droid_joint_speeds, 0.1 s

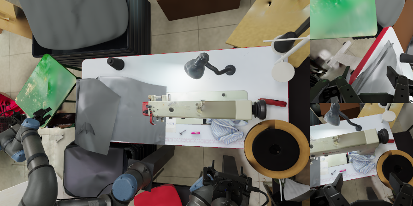R joints 59 -144 115 -85 -75 -27, 265 -187 415, 46 1 -89, -3 -100 -3, 88. L joints 155 -63 92 -119 -128 9, 292 820 150, 55 -26 -79, 63 -48 60, 72. Camera 464 -140 1218, -3 29 -96, 13 -95 -29

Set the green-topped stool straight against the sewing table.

[0.00, 0.00, 0.00, 0.00, 0.00, 0.00, 0.00, 0.42, 0.52, -0.50, 0.31, -0.28, 0.31, 0.18]
